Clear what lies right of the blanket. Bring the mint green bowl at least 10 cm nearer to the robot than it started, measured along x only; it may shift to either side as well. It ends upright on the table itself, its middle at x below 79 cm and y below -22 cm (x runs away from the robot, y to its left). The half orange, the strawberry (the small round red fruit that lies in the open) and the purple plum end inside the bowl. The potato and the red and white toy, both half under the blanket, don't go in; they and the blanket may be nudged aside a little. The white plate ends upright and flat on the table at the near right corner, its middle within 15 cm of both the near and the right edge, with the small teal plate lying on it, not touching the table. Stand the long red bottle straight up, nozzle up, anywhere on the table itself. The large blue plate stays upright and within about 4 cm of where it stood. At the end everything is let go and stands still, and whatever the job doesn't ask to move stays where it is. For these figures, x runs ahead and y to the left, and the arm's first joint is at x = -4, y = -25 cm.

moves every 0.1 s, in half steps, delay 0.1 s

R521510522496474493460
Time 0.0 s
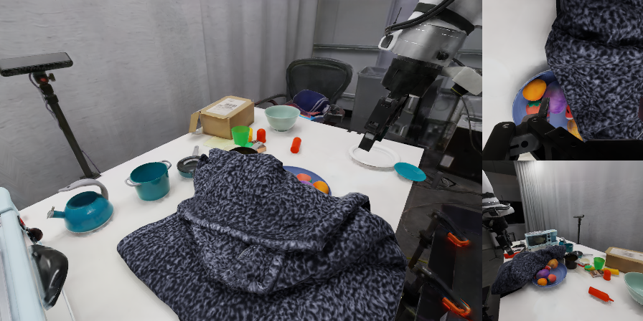C533 R562566358476597498434483427088e670466293

R544522543490450485460
R564532568484426477460
R572538584480412474460
R572542592479406471460
R570546594479402469466
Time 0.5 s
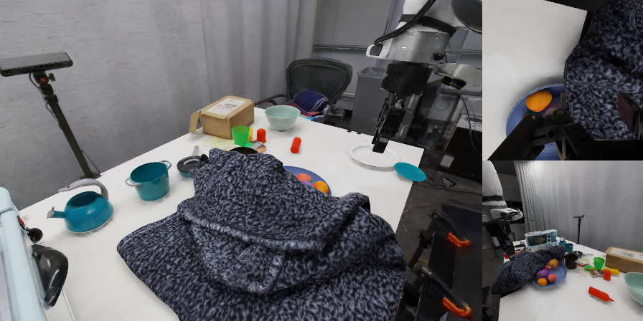C533 R573570366488598486462482409049e664464300

R568548593480400467477
R568550591480400467487
R568552591480400467500
R568552591480400467500
R570554592480400467500
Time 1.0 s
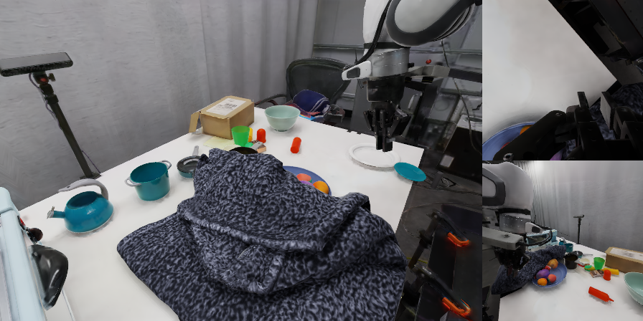C533 R587580381518595476517473405020e647462316

R570554592480400467500
R569556589478400467500
R569556588478402467500
R567560587478402467500
R567562587479402469500
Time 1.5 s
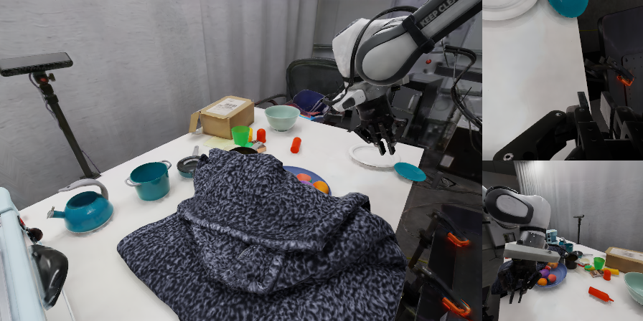C533 R601591396549586486562455436020e630465327

R563568588481402472500
R563572586480402474500
R560570575480410476500
R557566563481418478500
R539544540485444488500
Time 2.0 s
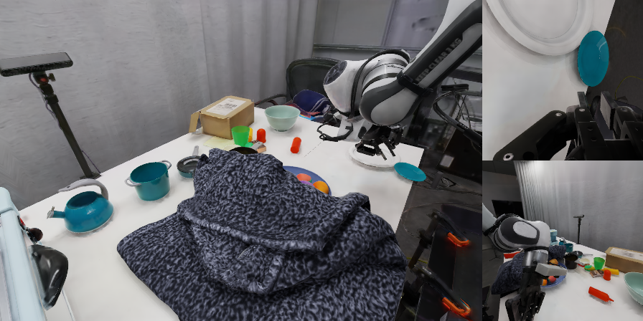C533 R614605412566573515575434489020e620470334

R523526521489468495500
R510508509494484500500
R504500507497490503500
R504498507499492504500
R505498505499494504500
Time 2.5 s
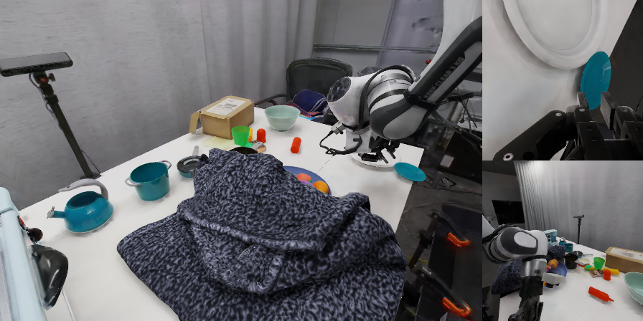C533 R616608415567572520573432501020e618472336

R506498502
R507498498
R505496497
R501494496
R499496498
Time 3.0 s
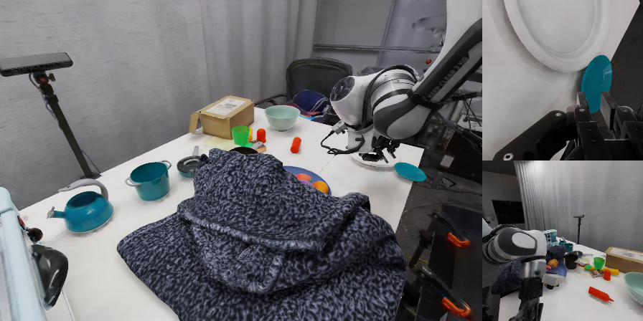C533 R617608415566573521574433503020e619471336

hold
hold
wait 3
R511518497
R523536492
R534552489499500498500
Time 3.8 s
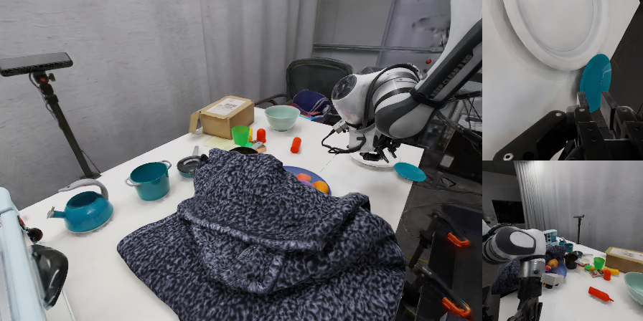C533 R617609414565573521574433504020e620471336

R542562489
R546564490499504498500
R544564491
R540550499
R534536505
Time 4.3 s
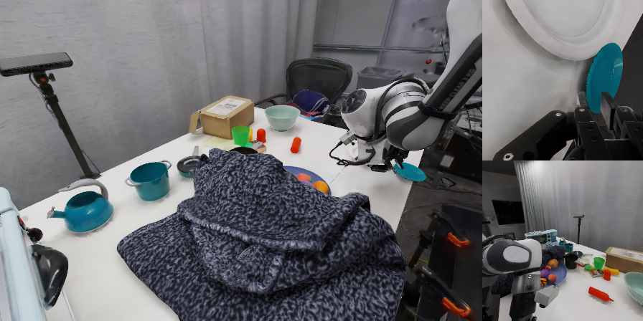C533 R625618411565573519574433507020e618473339

R531522508
R530514510
R522510510
R514508508
R509508507
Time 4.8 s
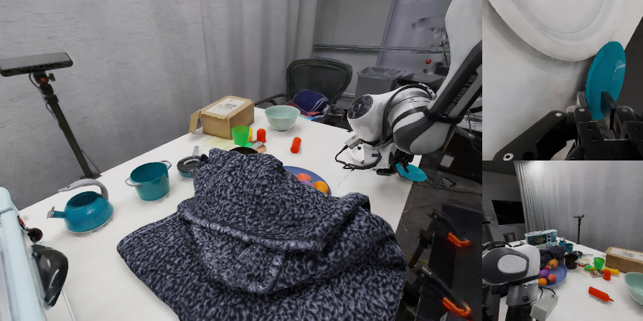C533 R629620411565573519574433507020e618474341

R505506505
R505506505504504499480
R505506505504502499480
R503506505502502499483
R503504505502500499494
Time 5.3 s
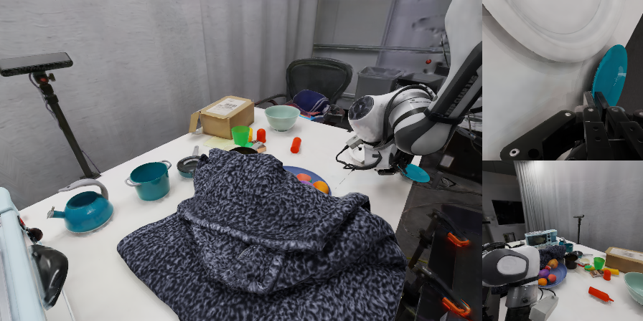C533 R630621412566573520574433505000e618474342

R499502504
R498500506
R496474505
R496448507
R489428516
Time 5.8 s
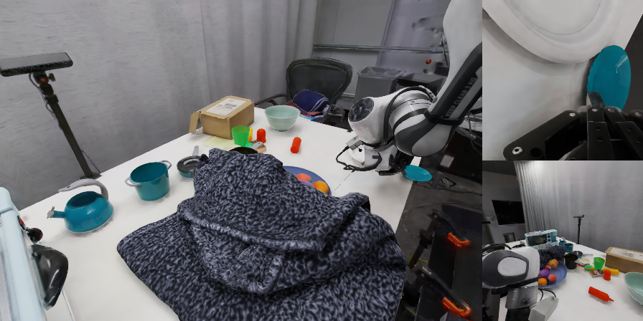C533 R630621412565573520574433504000e618474341

R486412521
R488426513
R493448502
R499470489492502498500
R502482484492502498500
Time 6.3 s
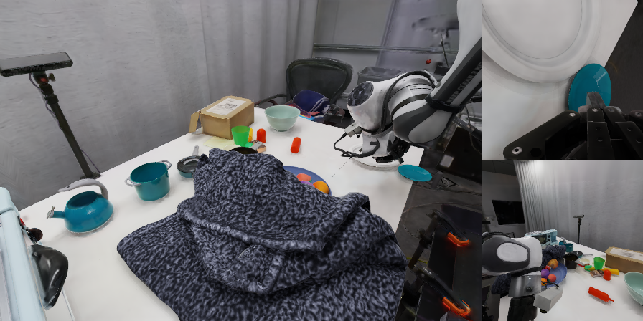C533 R628612417565573523574433503000e622471338

R503486482492502498500
R501486482492502498500
R500488485492502498500
R497490489
R494492492
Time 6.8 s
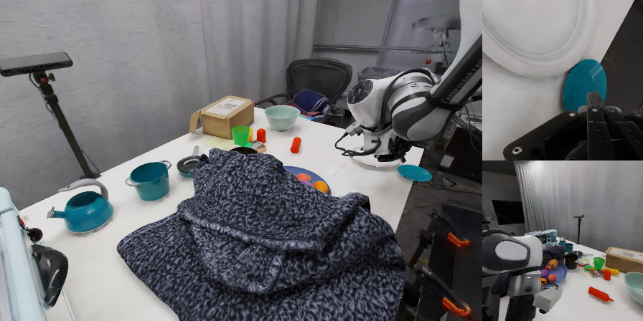C533 R629611416566573520573432504000e623470338

R495496496
R497500497
hold
hold
hold
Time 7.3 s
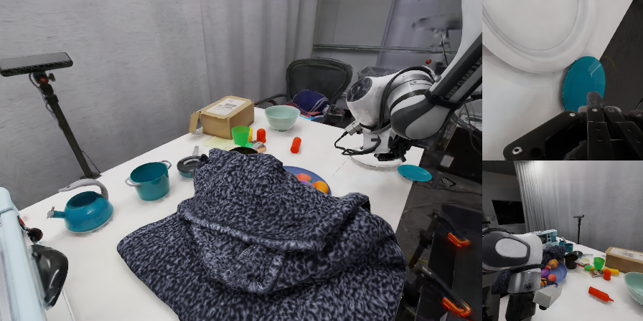C533 R628610415566573520573432505000e623470337

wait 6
R509502482490474491528
R516502463478450483528
R522506450470426475525
R522504442466416474515
R519508439463412475505
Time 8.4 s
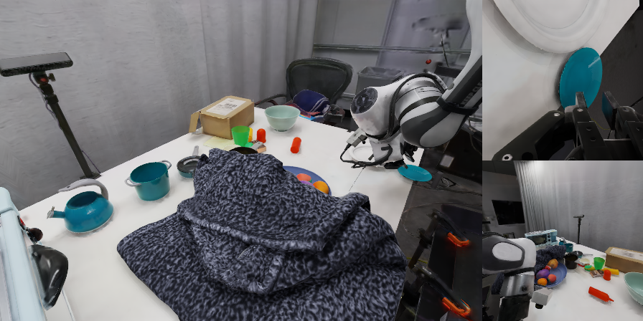C533 R631611410568568526563427528026e624469336

R516512440461410477500
R512520443461410477500
R510526447460412479500
R502518463471438486500
R496510478481462495500
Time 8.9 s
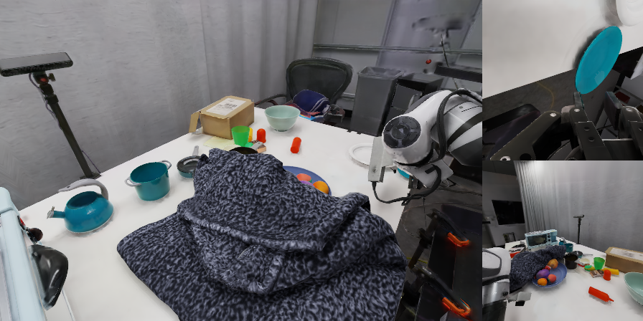C533 R636616399561565546520432570028e628467332

R489500495491480502500
R486496505495486503500
R488496505496490505500
R488496505496490505500
R493498502499494504500
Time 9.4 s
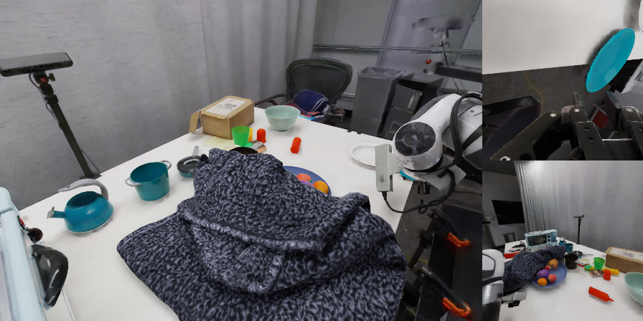C533 R635616398559565548514434574028e629466331

hold
hold
hold
hold
hold
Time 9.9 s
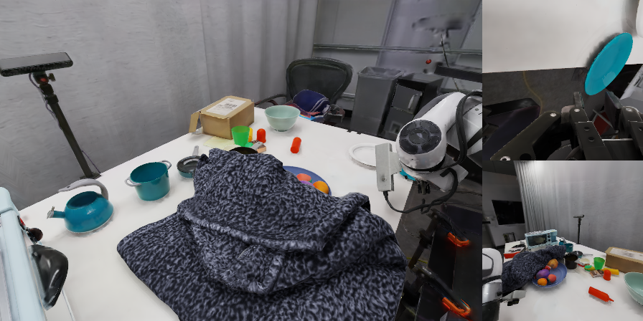C533 R635616398557566549513434574028e630466330

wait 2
R512514510500490500500
R522526517500482500500
R530532519500482500500
R531536517500488500500
R523534515
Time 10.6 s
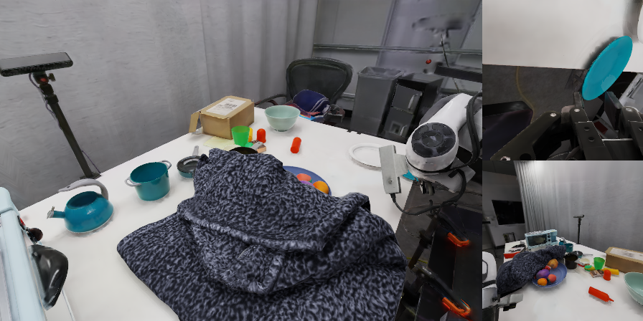C533 R638618401552567553506435576028e631466332

R514532516
R509530519
R508528523
R504524522
R503520519
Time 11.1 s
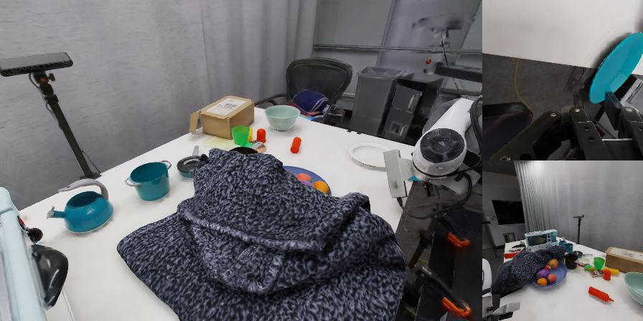C533 R641622402551567554504436577028e629468335

R500516516
R498512516
R496512515504502501472
R496510515504502501472
R497510512502502501475
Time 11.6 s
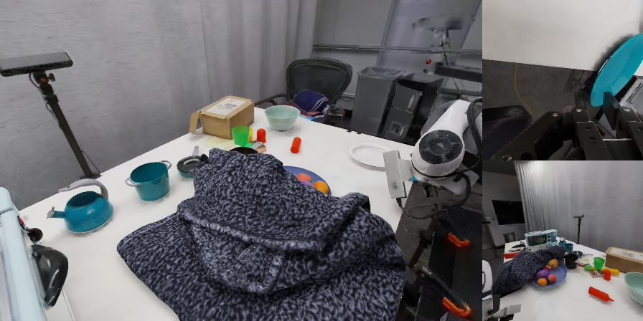C533 R641623403551567554505435576014e627469337

R498508508502502501486
R499506504500500500495
R498506499500500500495
R499486496498500499495
R499466496
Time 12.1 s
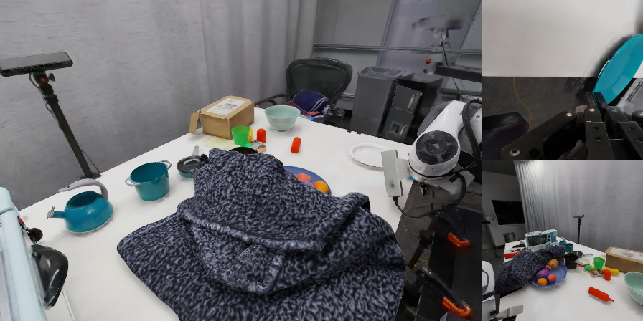C533 R641623404551567554506434575005e627469337

R493446502
R486428506
R475418516
R465414521
R475430514
R486448505
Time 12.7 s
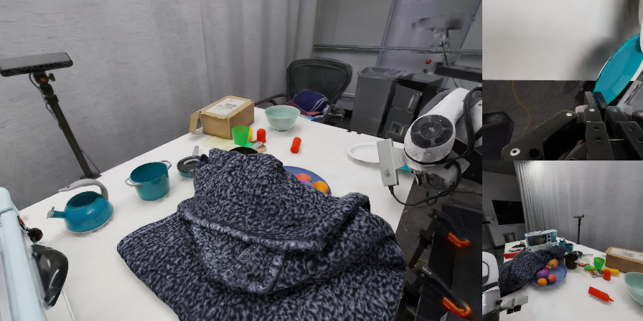C533 R636615409550568554507435576005e632466333

R498464493
R503472488500502494496
R504476487500502494496
R504476487500502494496
R501478488
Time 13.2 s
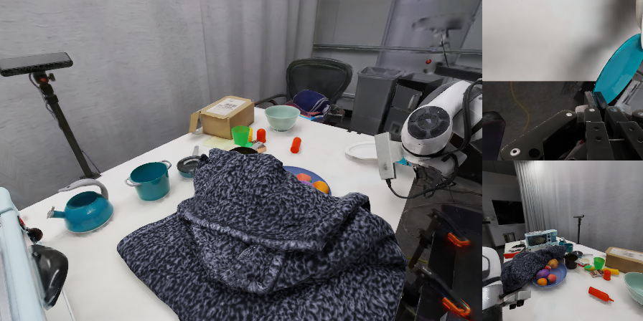C533 R636612410550568554506435576005e635465331

R499484487
R501490488
R502496492
R503500497
hold
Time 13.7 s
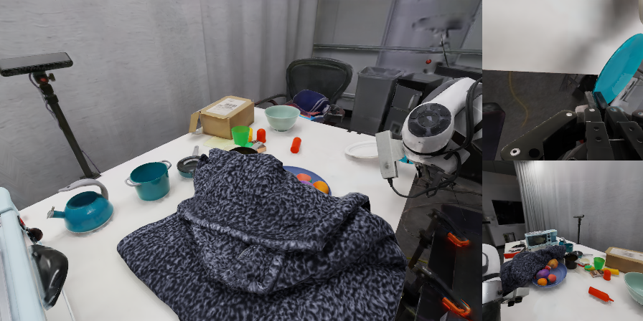C533 R636610408551567554505435576005e637464328

R501502502
R501502504
R501502504
R501502504
R501502504
R501502504
R501502504
R501502504
R501518502
R501534502
R501550502
R497560503
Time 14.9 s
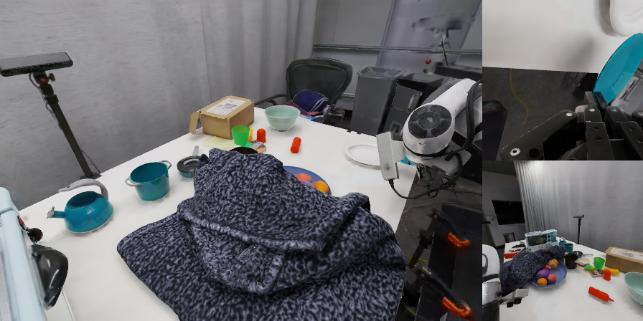C533 R637612407553567553505435576005e635465330

R493564502
R492564500
R494550492503496505496
R496536484503496505496
R498522479502496507496
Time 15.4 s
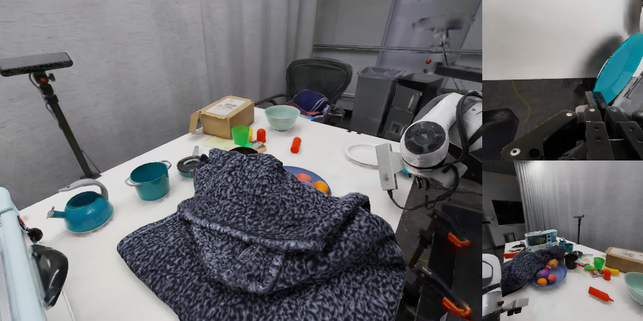C533 R638619406554566553505435576005e628468335

R499512473500496506496
R499486475500496506496
R496462476500496506496
R489438489502498507496
R486420498502500507496
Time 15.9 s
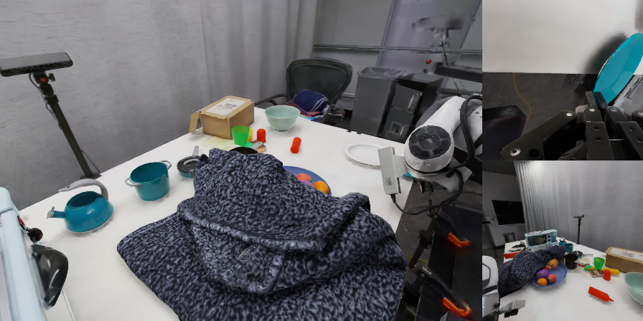C533 R639619404553566553505435576005e629468334

R469432529502518507496
R451450557502534507496
R430472589503544505496
R410490614503548503496
R403506627502550501496
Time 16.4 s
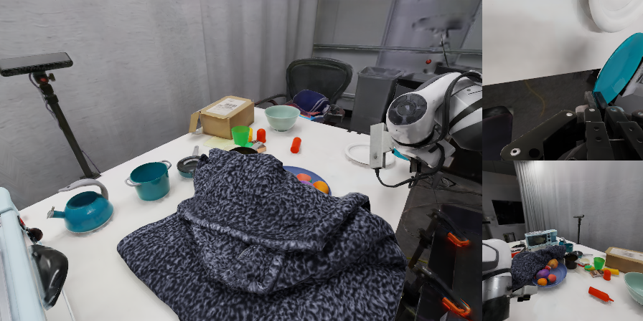C533 R631607413559569542524435572005e631467331

R403520633501550498496
R415526620501544496496
R427530606501536496496
R455528573501524496496
R476524543501514496496
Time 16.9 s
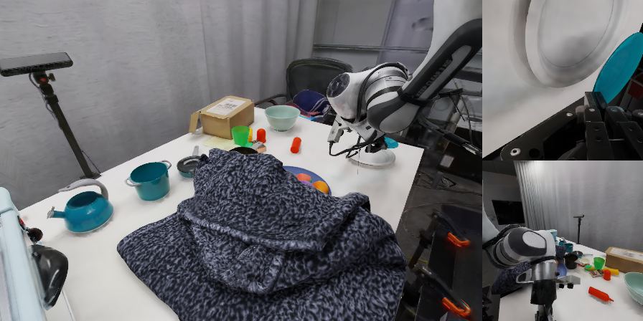C533 R616607432568569525544435562005e616475342

R492518523499506496496
R497512510
R496508505
R497506503
R497506503
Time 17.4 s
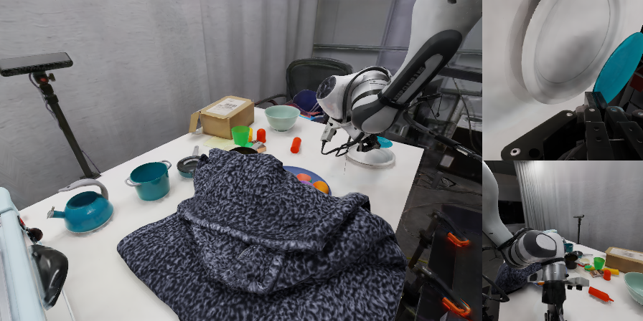C533 R616608435569568523544434561005e612479346

R498506501
R499504502
hold
hold
hold
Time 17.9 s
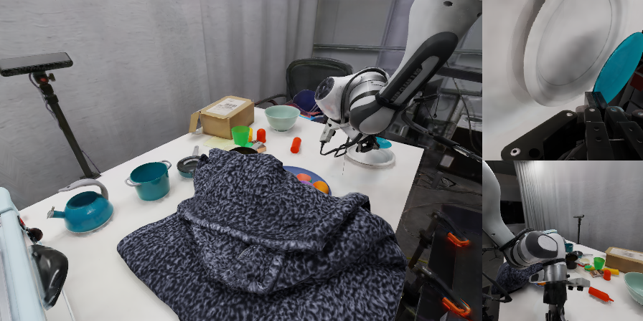C533 R615609435570568523544434561005e611480347

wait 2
R490518499499500504496
R481536501496500505496
R478546504496500507496
R479552507496500507496
R485548510498498506496
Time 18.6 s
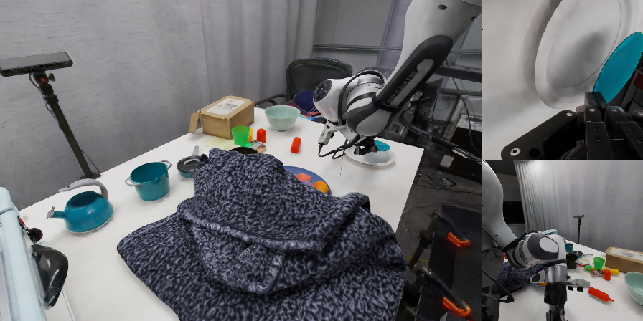C533 R614612434569569521545436562005e610481348

R489544511e502522532
R491540510e506518531
R495538511
R500524515
R498514514506496502496
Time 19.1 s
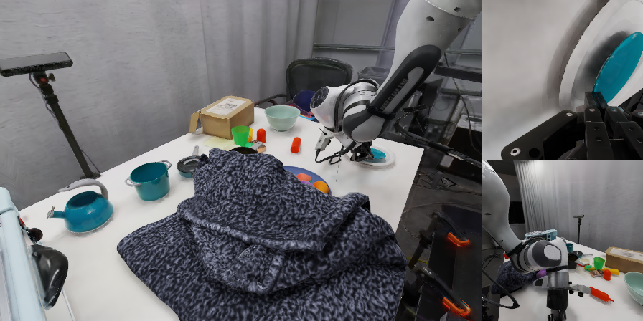C533 R613620434568571518547439564005e610485352

R496508513508496502496
R494506513508496502496
R496506513508496502514
R497506512508496502500
R499506510506498502500
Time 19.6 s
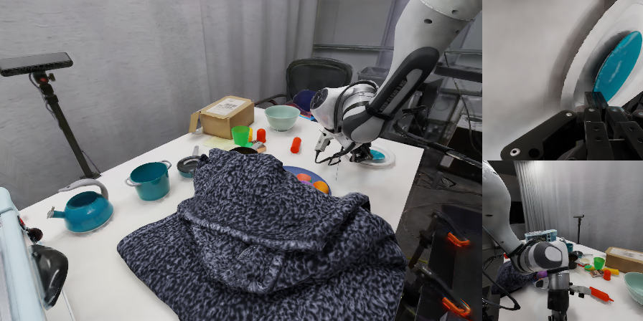C533 R612620435568571519547439564010e610485353

R501506504504498501492
R502506501502500501494e514500510
R501504498e516498511
hold
R505496497
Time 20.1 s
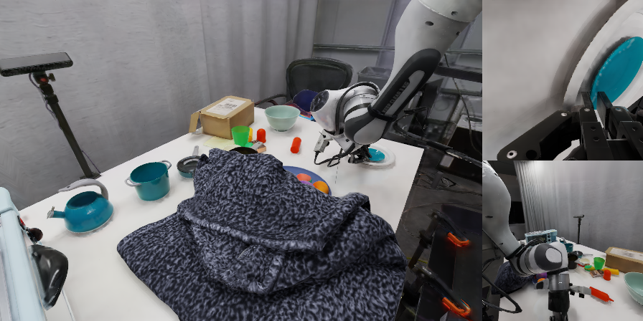C533 R612622436567571521547438563012e611486354

R503494497
R501492498
R499492498
R501492498
R502492501
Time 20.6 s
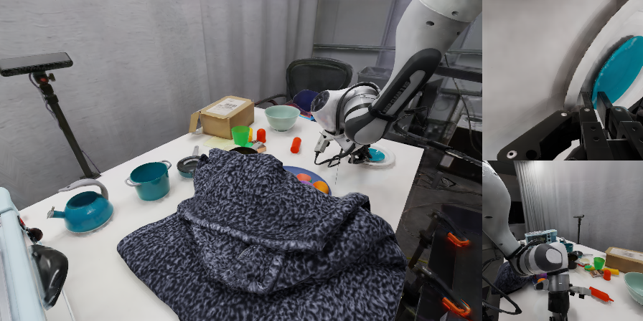C533 R612622436567571521547438563012e611486355

R502494501
R502496501
hold
hold
hold
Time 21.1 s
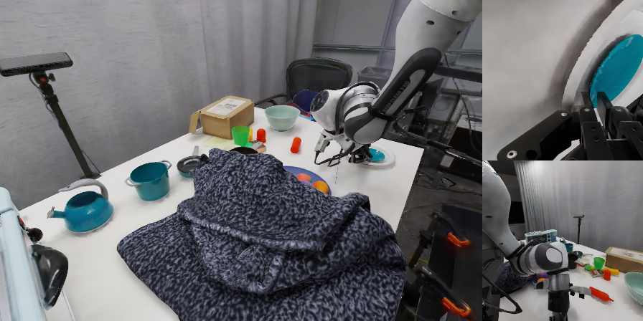C533 R612621436567571521547438563012e612486355

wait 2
R489478495
R479458492
R471448492503508503500
R465446490504516507500
R465458490512540518500
R466472489516562525500
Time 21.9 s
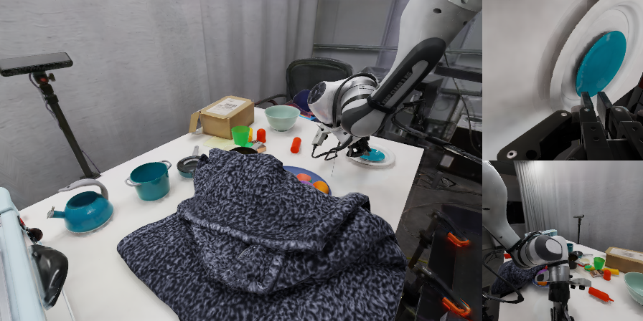C533 R608613436567571520551436557012e613483353

R467484491520578533500e515502514
R466490497521586535500e517504519
R467496499523588535500
R465496501523590535500
R461500498523590535500
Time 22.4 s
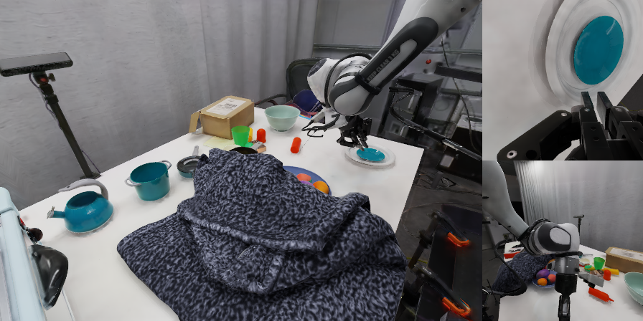C533 R604609435556583500582444512012e617482353

R457502497525590538500
R457506497525590538538
R456508500527588538538
R458514503529588539535
R462518502529590539525
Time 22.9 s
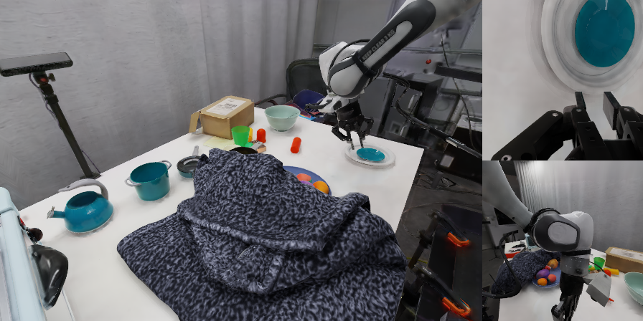C533 R598608435537592489584462463030e620480354

R468524497529590539515
R472524496529590537506
R474526495529590537500
R474526495529592537500
R483518493522566527500
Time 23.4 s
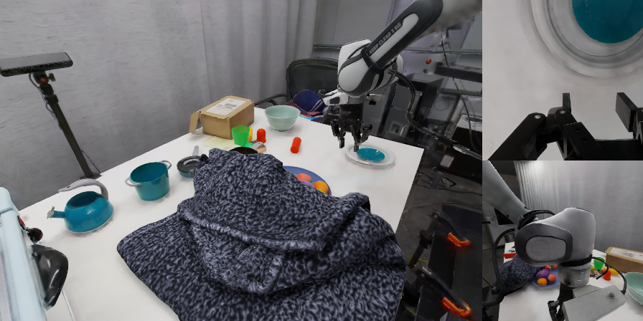C533 R592612437511599493556488418050e624478353

R494508492514540516500
R499500496508520510500
R500498500506512508500
R499498502507510506500
R499500502505508505500
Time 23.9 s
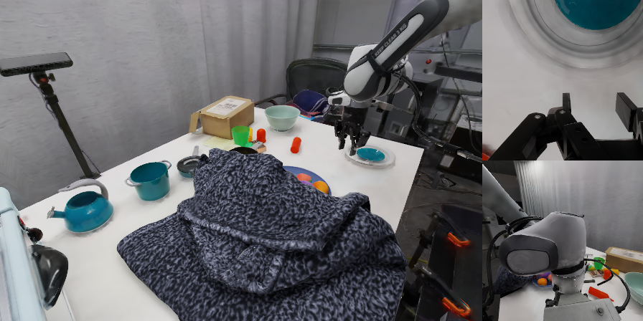C533 R591614436502600498538498408050e625476351

R502500499503506503500
R501500498
hold
R494500498
R496500499
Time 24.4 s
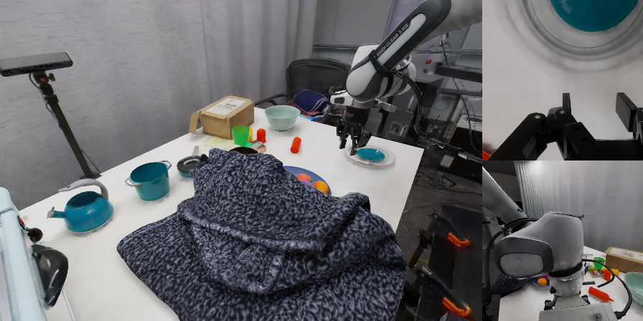C533 R591614436500600500536500407050e625476350

hold
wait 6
R497526503
R494552507500502500500
R494564507
R493570509
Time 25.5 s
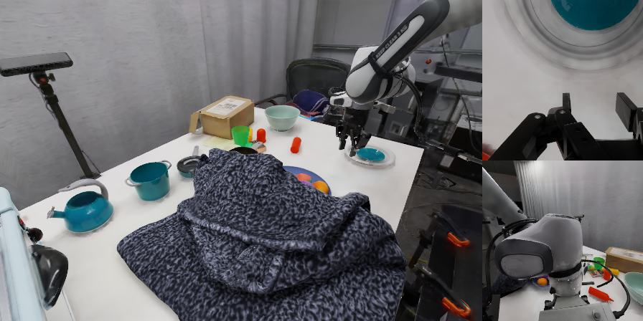C533 R591616436500600500535500407050e624477351

R497558510
R501542513
R504526516
R509514519
R520508524
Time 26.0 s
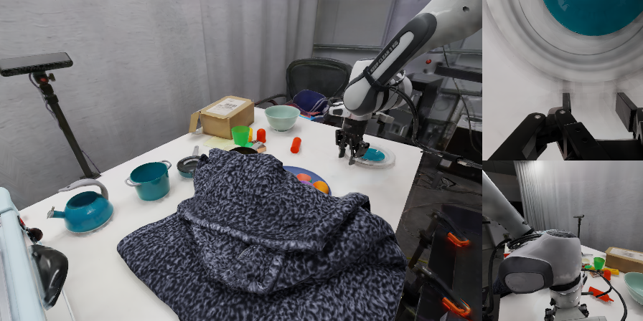C533 R592623436501600500534499406050e622480354

R532506527
R543506531
R553506533
R559506535
R563508536
